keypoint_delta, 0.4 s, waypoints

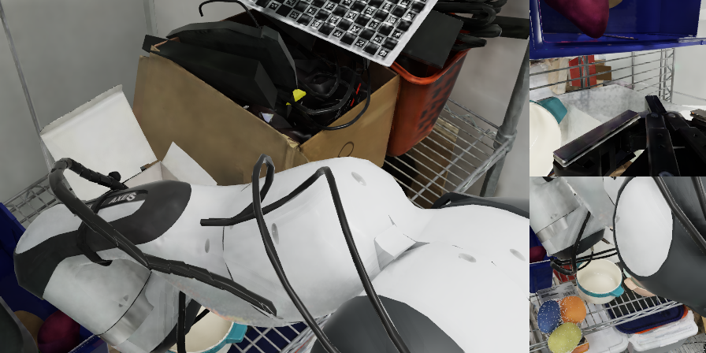R -218 859 615, -48 75 45, -52 -66 54, 0. Camera 1030, 0 76 65, 100 0 0

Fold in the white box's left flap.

R514499526511502507507496513
